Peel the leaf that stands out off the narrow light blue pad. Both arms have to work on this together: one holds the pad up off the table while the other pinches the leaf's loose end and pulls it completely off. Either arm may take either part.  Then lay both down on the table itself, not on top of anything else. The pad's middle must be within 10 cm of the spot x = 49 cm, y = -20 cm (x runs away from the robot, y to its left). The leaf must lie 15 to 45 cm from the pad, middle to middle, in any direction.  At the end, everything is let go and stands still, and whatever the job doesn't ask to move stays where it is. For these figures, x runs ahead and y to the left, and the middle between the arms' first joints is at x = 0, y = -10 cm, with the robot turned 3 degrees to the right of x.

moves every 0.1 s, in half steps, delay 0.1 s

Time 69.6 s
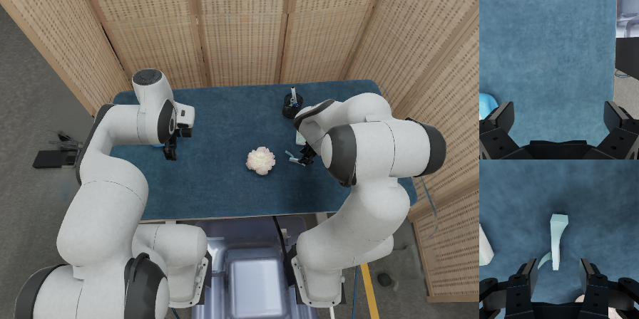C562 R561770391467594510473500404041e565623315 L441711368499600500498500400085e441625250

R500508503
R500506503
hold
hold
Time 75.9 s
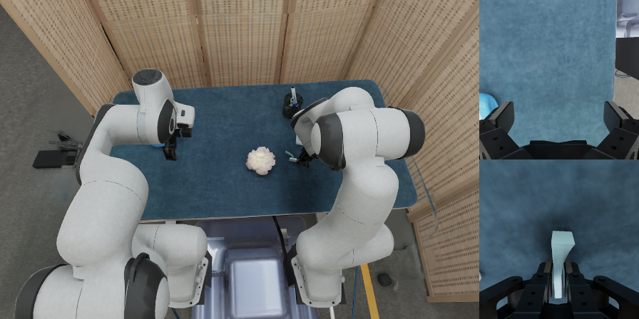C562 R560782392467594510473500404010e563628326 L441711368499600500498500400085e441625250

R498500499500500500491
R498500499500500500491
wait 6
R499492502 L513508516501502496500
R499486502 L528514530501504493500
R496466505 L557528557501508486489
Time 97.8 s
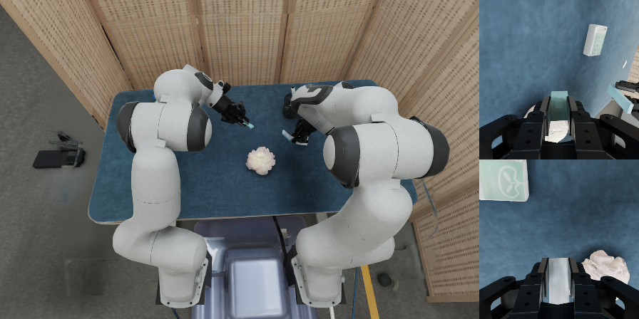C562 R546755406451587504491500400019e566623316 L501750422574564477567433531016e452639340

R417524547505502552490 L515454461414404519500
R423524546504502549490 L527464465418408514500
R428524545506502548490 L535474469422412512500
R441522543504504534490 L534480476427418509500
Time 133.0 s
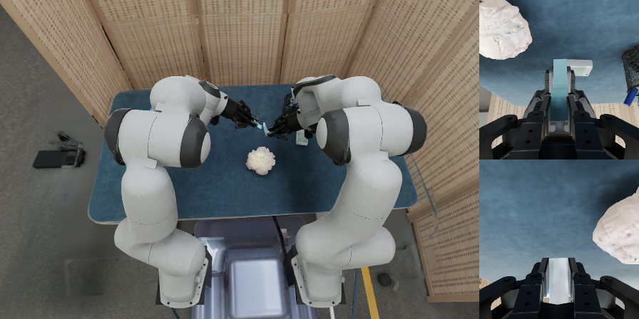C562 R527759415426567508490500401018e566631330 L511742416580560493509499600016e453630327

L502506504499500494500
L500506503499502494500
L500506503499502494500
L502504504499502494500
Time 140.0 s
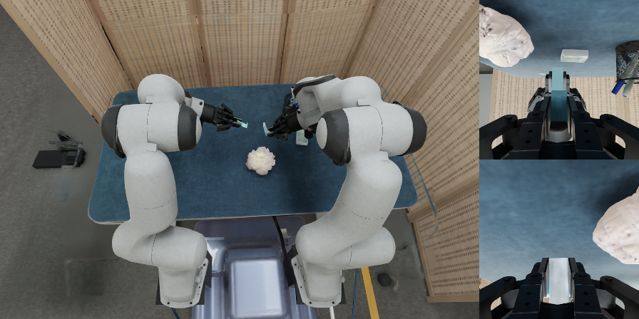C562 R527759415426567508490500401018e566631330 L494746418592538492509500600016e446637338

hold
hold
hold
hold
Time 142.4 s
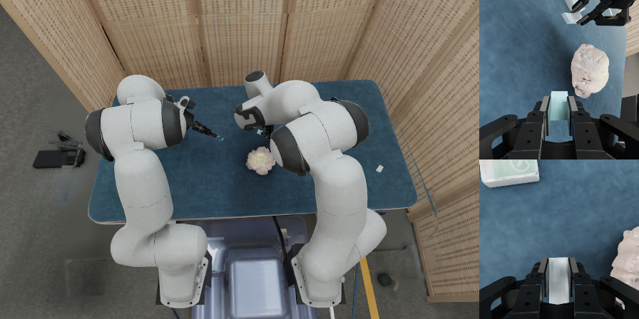C562 R531770418535593487469498405018e537640334 L468761410579558481524442422016e437639340

R505538522494504459490 L499558492591574491500
R507536521497502475490 L497552495583568492500
R506530518498502486490 L497548498576564491500
R507526513498500493490 L497544500565554492500
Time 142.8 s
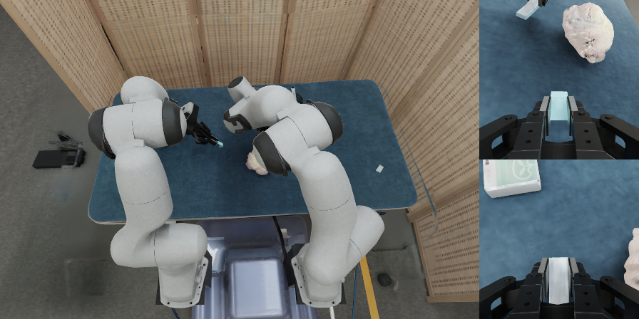C562 R531776419546587484467500405018e531647337 L468769408576562479488481403016e436641342

R507520511 L498540503553544494500
R504518508 L498536506534528496500
R501518508 L498534506518514499500
R501518508 L498530506509506502500
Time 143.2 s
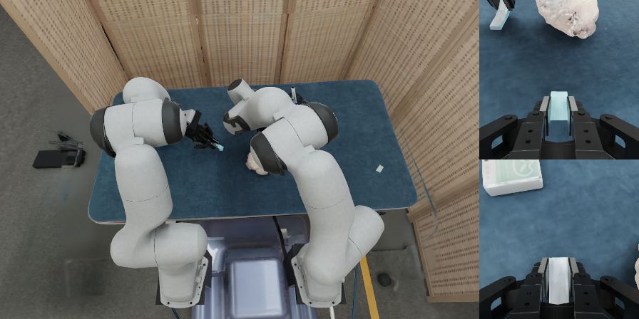C562 R531777419547587484467500405018e529649339 L468773408574563478473498404016e436643344

R499520507 L498528506
R498520509 L498524506
R498520509 L498520506
R498518509 L498516506
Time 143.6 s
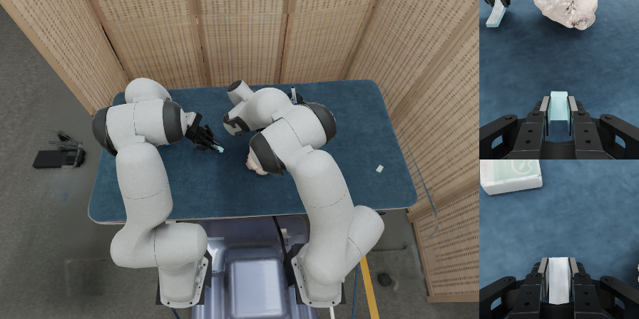C562 R532779419548586483468500405018e529650339 L468777408574564478472499404016e436645346

R497516510 L498512506
R497514510 L498508506
R497514510 L498506506
R495512509 L498504506503498502522
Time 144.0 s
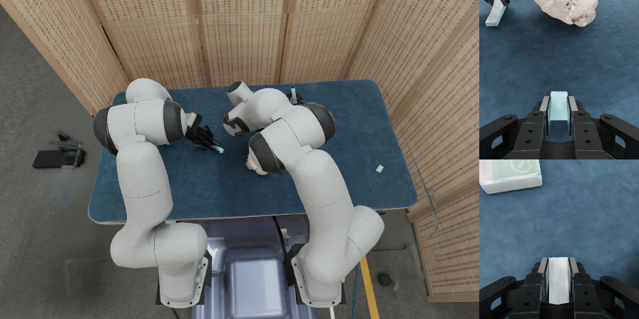C562 R532780419548586483468500405018e529651340 L468778408574564478472499404017e436646347

R495512509 L498504506503498502522
R495510509 L498502503502498501520
R495510509 L500502500500498500506
R497510508
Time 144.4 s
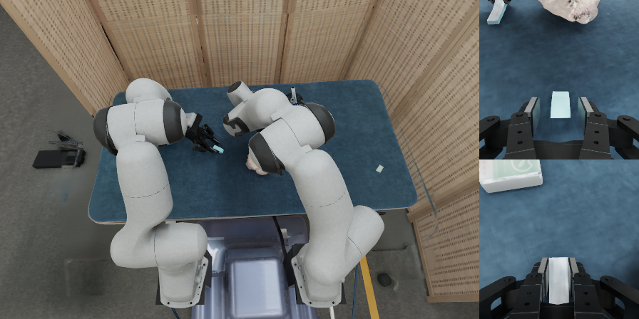C562 R531780420548586484468500405018e528651340 L467778409573564478472500404038e436646347

R498508506
R499506504
hold
hold
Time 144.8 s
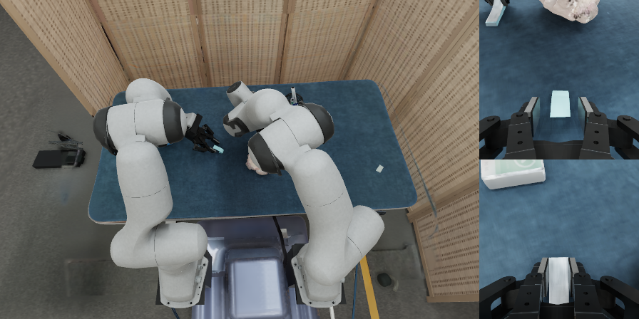C562 R531781420548586484468500405018e528652340 L467778408573564478472500404038e436646347

hold
R497502498
R497502498500500500517 L496490502
R497502498500500500517 L490480503
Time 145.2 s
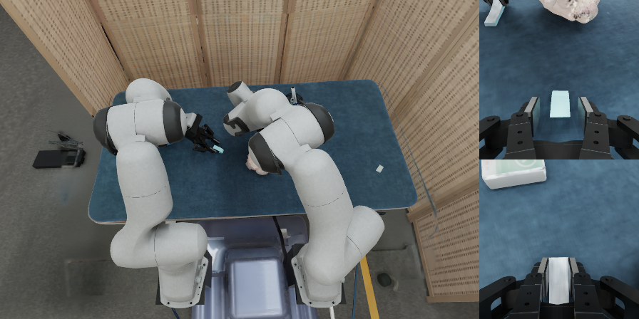C562 R531781421548586484468500405022e528652340 L467779408573564478472500404038e435646346

R497490498500500500518 L477454507
R497478498500500500509 L467428510
R498448499 L461396510
R498422499 L458374508
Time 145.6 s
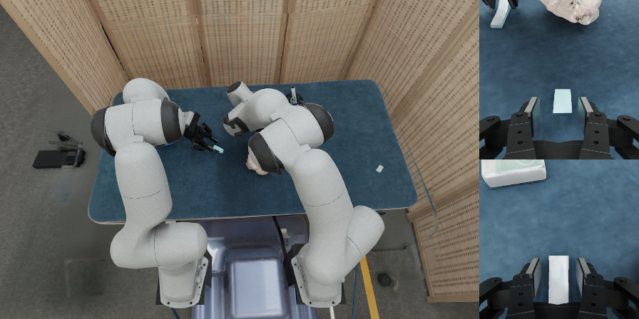C562 R531780421548587484468501405036e529651340 L464772411575564480473502404038e434643343

R497394495 L465376503
R496374492 L472388496
R497376490 L483416492496502505500
R499388489 L490442487495502503500
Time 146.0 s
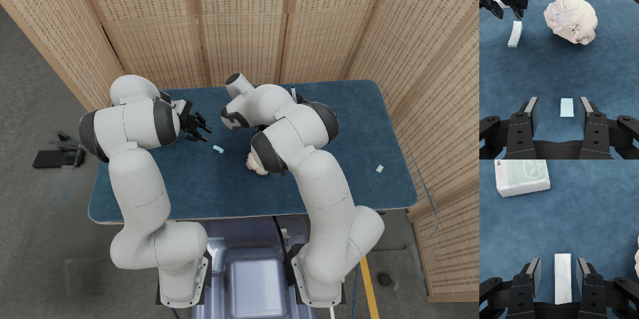C562 R529768423546587484466501406036e531647338 L460758413575564481473503404038e433638339

R500416487 L492466484495502503500
R504440485497494498500 L495482481493502502500
R508462486497494495500 L493488479492502504500
R511474486497494495500 L493488479492502504500
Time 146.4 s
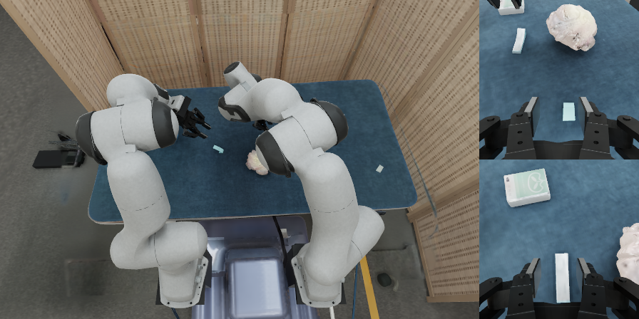C562 R527760423545588484465501407036e533643335 L460755413575564481473503404038e433636336

R511478486497494495500 L494488482493502502500
R510480487497492495500 L494486482493502502500
R510480487497492495500 L494486488
R510480487497492495500 L496488492
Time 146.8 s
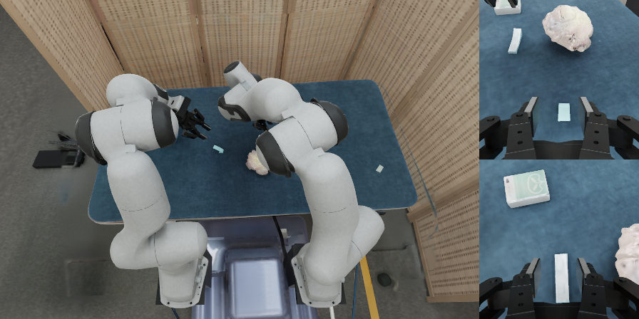C562 R528759422546587484465501406036e533643334 L459755411574564479472501404038e433636336

R509480489498494496500 L499492494
R507482491 L502496497
R508488493 L502500497
R506496492 L504502498
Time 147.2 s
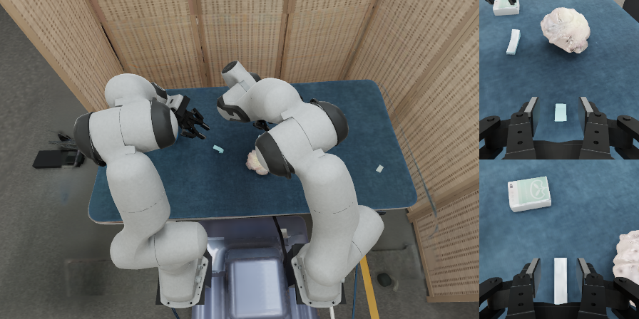C562 R528757422548586484468501405036e533642334 L459753411574564479472500404038e433635335

R506502492 L503504500
R504504495
R501504498
R499504502
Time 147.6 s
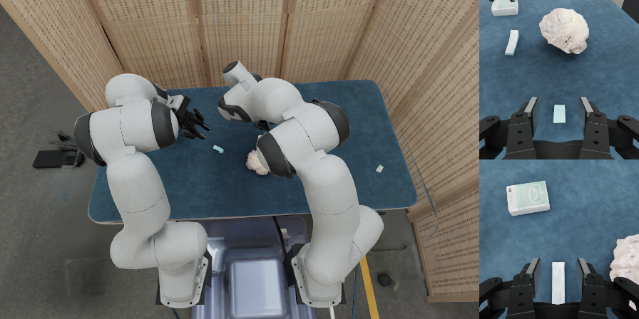C562 R529757421548586483467500405036e533641333 L459753411574564478472500404038e433635335

R496502505
R496502505
R498502503
hold
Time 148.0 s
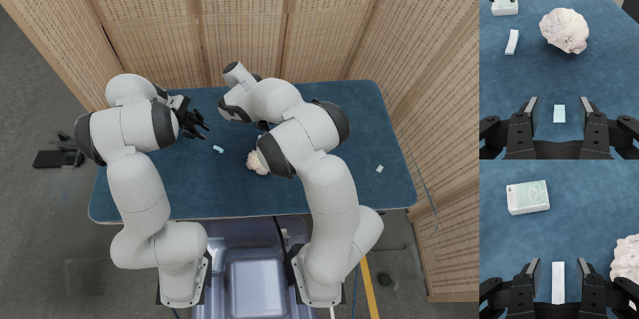C562 R529757421548586484468500405036e533641333 L459753411574564478472500404038e434635335

hold
hold
hold
hold
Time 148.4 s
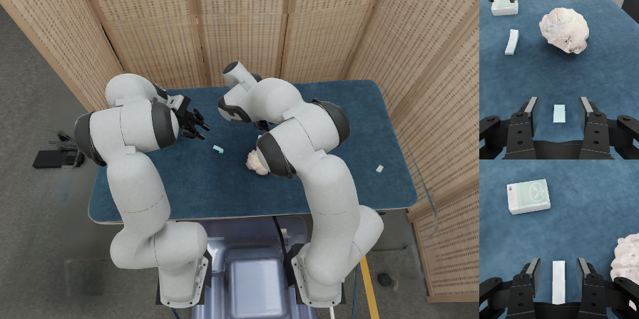C562 R529757421548586484468500405036e533641333 L459753411574564479472500404038e434635335

hold
hold
hold
hold
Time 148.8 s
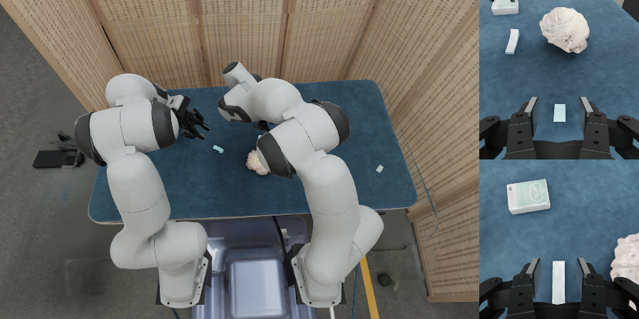C562 R529757421548586484468500405036e533641333 L459753411574564479472500404038e434635335

hold
hold
hold
hold
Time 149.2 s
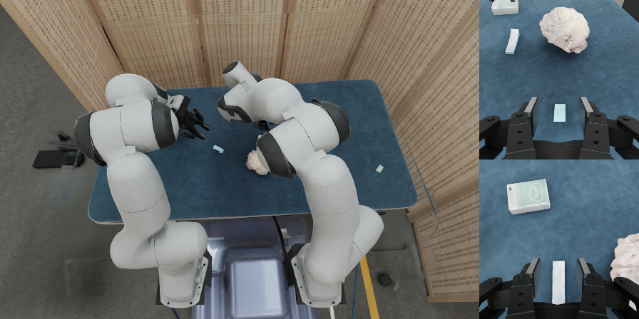C562 R529757421548586484468500405036e533641333 L459753411574564479472500404038e434635335

done
